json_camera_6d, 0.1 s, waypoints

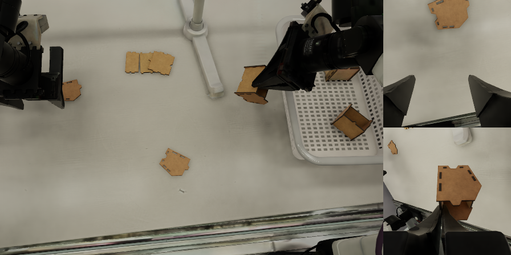R 126 -87 634, -60 -1 80, 74 39 56, 2. L -300 -53 676, 3 14 99, 100 -2 -2, 77. Camera 719, 9 -37 -93
{"right": {"position": [0.126, -0.087, 0.634], "rotation": [0.314, -0.923, 0.224, 0.735, 0.386, 0.558], "gripper": 0.002}, "left": {"position": [-0.300, -0.053, 0.676], "rotation": [-0.013, -0.990, 0.141, 1.000, -0.016, -0.024], "gripper": 0.077}}

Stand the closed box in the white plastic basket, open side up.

{"right": {"position": [0.182, -0.099, 0.636], "rotation": [0.427, -0.812, 0.398, 0.750, 0.564, 0.345], "gripper": 0.000}, "left": {"position": [-0.292, -0.081, 0.701], "rotation": [-0.234, -0.930, 0.283, 0.971, -0.210, 0.112], "gripper": 0.078}}
